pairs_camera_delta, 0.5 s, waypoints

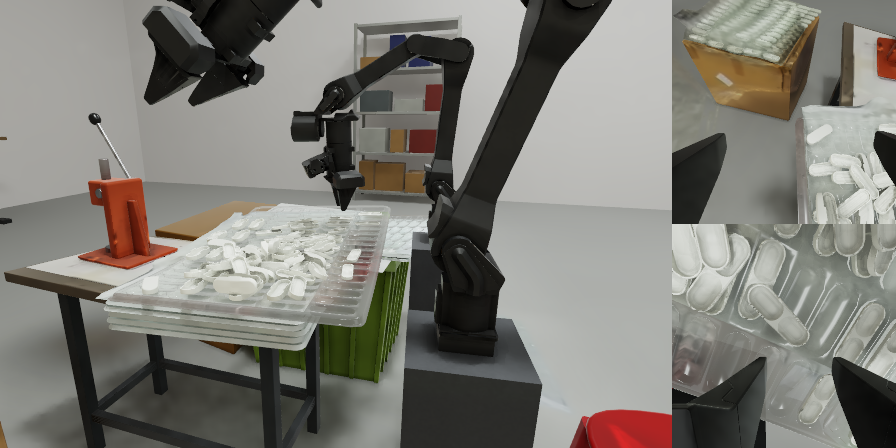R 13 -48 919, 4 94 35, -24 -33 91, 37. L -192 -154 473, -74 60 31, 18 -26 95, 86. Camera 339, 0 -97 -25

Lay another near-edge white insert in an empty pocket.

R: position x=+14 y=+33 z=-102 rotation rx=-3.5 ry=-41.1 rz=-13.5 | L: position x=+0 y=+0 z=+0
